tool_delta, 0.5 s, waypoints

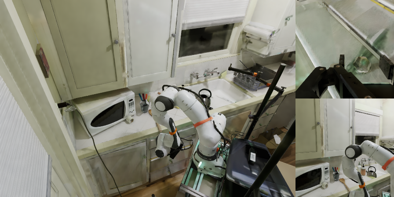R 239 1248 1007, 44 49 75, -52 82 -23, 61. Camera 1095, 0 60 80, 100 0 0

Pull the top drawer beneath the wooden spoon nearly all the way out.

R495499505501499502499
